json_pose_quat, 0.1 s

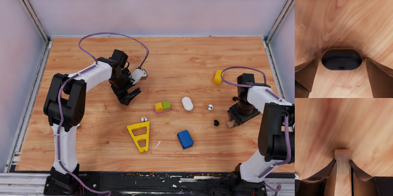R 267 -336 18, 8 -22 -97, -88 -47 3, 24. L 392 138 18, 15 -30 -94, -88 -48 1, 85. Camera -160 -5 943, 50 3 -86, 2 -100 -3
{"right": {"position": [0.267, -0.336, 0.018], "rotation": [0.075, 0.852, -0.510, 0.092], "gripper": 0.024}, "left": {"position": [0.392, 0.138, 0.018], "rotation": [0.090, 0.847, -0.503, 0.144], "gripper": 0.085}}

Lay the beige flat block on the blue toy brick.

{"right": {"position": [0.271, -0.328, 0.072], "rotation": [0.072, 0.863, -0.489, 0.103], "gripper": 0.000}, "left": {"rotation": [0.089, 0.848, -0.503, 0.144]}}
